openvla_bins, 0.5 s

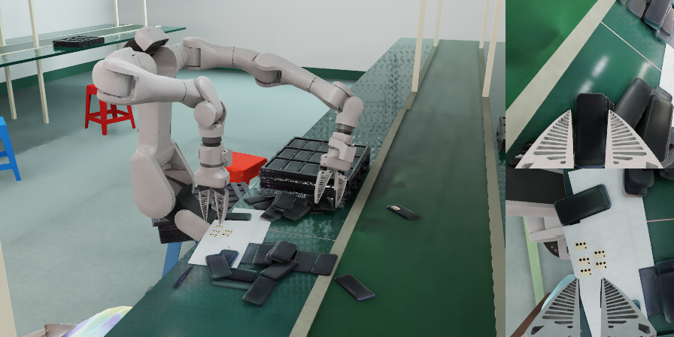R -118 152 1720, 0 94 34, 91 14 -40, 37. L 253 113 1930, -25 97 1, -94 -24 -26, 59. Camera 799, 0 -94 -34

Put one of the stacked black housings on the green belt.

128 128 128 128 128 128 80 128 129 128 128 128 128 128
